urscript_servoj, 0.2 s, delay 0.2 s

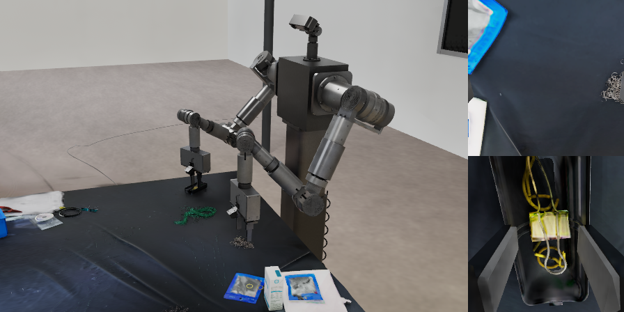R joints 136 -93 -107 -77 11 121 -7, 449 -187 40, 0 0 -100, 44 -90 0, 34. L joints -117 -86 106 -111 -12 134 -22, 458 429 121, 2 3 -100, 1 -100 -3, 80. Camera 946 1677 872, -32 -88 -34, -94 34 0
servoj([2.3689, -1.6208, -1.8594, -1.3375, 0.2001, 2.1114, -0.1175]) # right
rq_move(147) # right
servoj([-2.0350, -1.5032, 1.8502, -1.9345, -0.2146, 2.3440, -0.3828]) # left
rq_move(0) # left

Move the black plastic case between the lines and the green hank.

servoj([2.3338, -1.5357, -1.8760, -1.5169, 0.3417, 2.1348, -0.3603]) # right
rq_move(172) # right
servoj([-2.0404, -1.5016, 1.8479, -1.9298, -0.2170, 2.3443, -0.3811]) # left
